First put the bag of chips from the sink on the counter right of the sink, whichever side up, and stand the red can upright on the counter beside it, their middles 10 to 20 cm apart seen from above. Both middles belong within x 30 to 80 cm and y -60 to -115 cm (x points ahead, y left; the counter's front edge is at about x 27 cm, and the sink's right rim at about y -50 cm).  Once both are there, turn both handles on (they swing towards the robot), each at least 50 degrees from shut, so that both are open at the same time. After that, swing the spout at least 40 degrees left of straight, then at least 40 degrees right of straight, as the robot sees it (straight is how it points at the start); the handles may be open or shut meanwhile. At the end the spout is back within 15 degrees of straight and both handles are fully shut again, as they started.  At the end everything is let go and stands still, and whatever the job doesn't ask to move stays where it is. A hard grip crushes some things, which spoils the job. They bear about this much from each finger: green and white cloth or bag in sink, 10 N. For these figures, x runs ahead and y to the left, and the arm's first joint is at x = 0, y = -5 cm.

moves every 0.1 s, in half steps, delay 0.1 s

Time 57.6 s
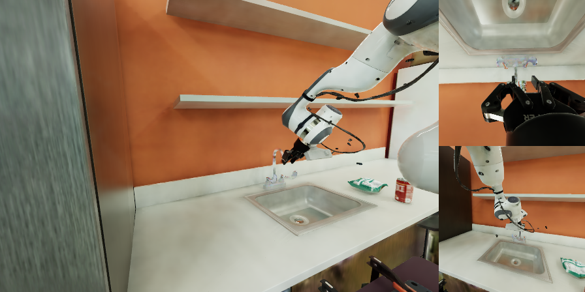C507 R587554481474574562408500462050e616448352

R502502494
hold
hold
R499502504
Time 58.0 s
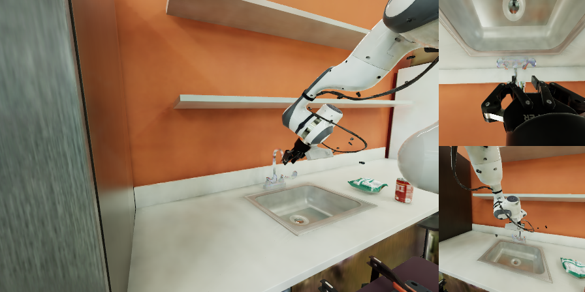C507 R587554480475574562408500462050e615447351

R499502504
R499502504
R499502504
R499502504
R499502504
R499502504
R499502504
R499502504
R499502504
R499500504
R501498506
R501496506
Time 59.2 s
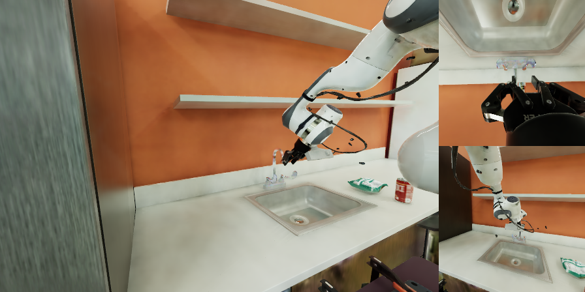C507 R587555480475575562408500462050e615447351

R501496506
R500498503
hold
hold
